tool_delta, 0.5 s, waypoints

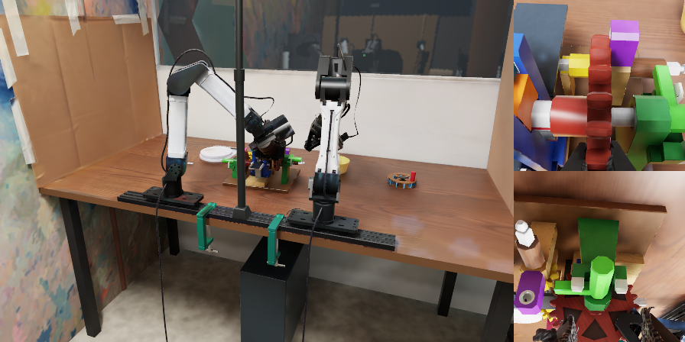R 189 408 1309, -51 85 13, -19 3 -98, 31. L 68 446 1309, 26 54 80, 96 -3 -29, 11. Camera 575, 0 36 93, 100 0 0

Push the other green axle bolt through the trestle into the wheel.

R528499492489520453501 L495498501501512503489
